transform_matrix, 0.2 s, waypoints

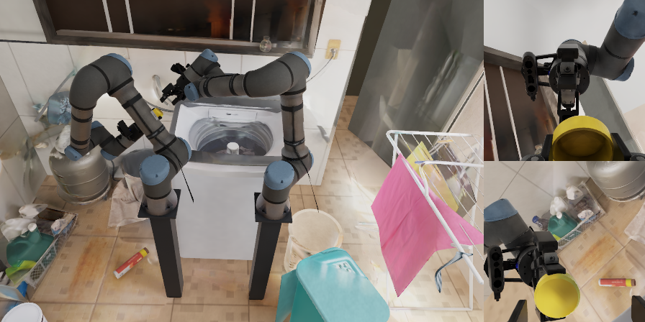R 406 264 1108, -18 66 -73, 66 -46 -59, 87. L 367 309 1067, 38 -75 54, -73 -61 -33, 51. Camera -937 -41 1996, 73 -4 -68, 0 -100 6
right matrix: 0.729 0.661 -0.179 0.406 0.585 -0.465 0.665 0.264 0.356 -0.589 -0.725 1.108; gripper: 0.087
left matrix: -0.574 -0.725 0.380 0.367 0.270 -0.606 -0.749 0.309 0.773 -0.328 0.543 1.067; gripper: 0.051

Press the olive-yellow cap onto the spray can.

right matrix: 0.721 0.655 -0.228 0.381 0.608 -0.440 0.660 0.269 0.332 -0.614 -0.716 1.109; gripper: 0.088
left matrix: -0.574 -0.725 0.379 0.367 0.270 -0.605 -0.749 0.309 0.773 -0.327 0.544 1.067; gripper: 0.011
